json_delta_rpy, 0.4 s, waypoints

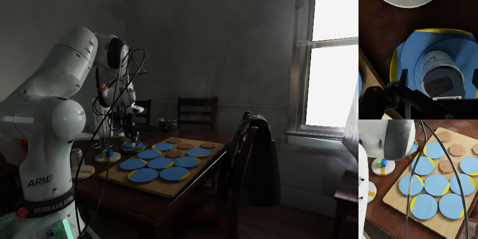R 526 445 57, 0 -1 -100, 18 98 -1, 89. Camera -123 -622 437, 69 69 -21, 70 -71 -4

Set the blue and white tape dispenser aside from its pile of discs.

{"arm": {"position": {"x": 0.1, "y": 0.1, "z": 0.4}, "rotation": {"roll": 0.3, "pitch": 0.1, "yaw": 0.4}, "grip": 0.96}}
